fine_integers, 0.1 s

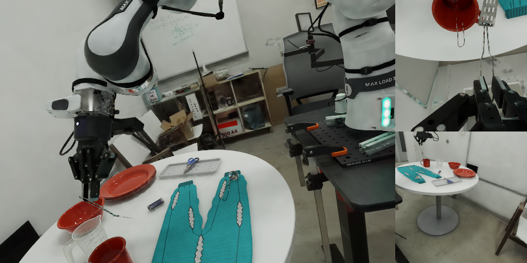R 689 305 245, 17 50 -85, -96 29 -2, 14. Camera 346 679 439, 21 -93 -30, -95 -11 -30
68854,30487,24484,-15849,21244,4305,1432

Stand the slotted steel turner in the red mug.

74235,31109,23556,-13886,21522,4644,0
